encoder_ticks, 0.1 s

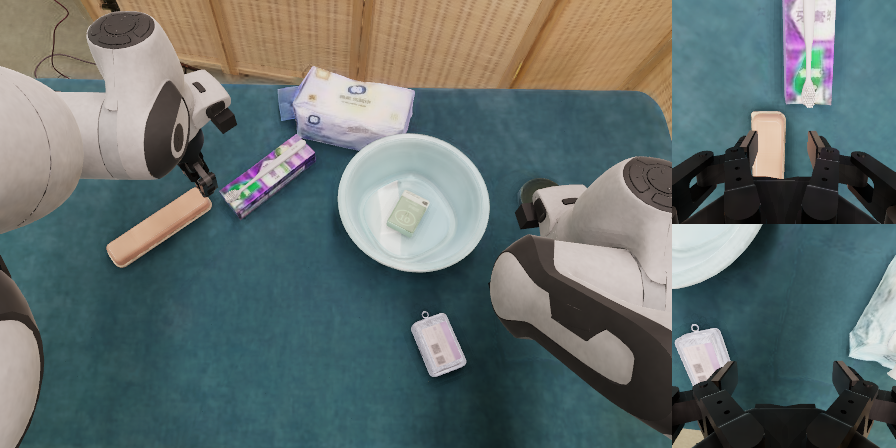R joints -3 -18 -7 -166 -5 144 -61, 324 -302 128, -7 0 -100, 18 -98 -1, 84. L joints -18 11 15 -136 -6 144 4, 501 228 111, -3 -1 -100, -73 -68 2, 45. Camera 130 -8 848, 38 0 -93, 4 -100 2
2019,1847,1965,163,1990,3691,1359,84,1841,2170,2222,504,1985,3692,2092,45

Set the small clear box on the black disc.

2070,1826,2012,129,1996,3675,1394,84,1861,2139,2241,447,2002,3736,2128,72
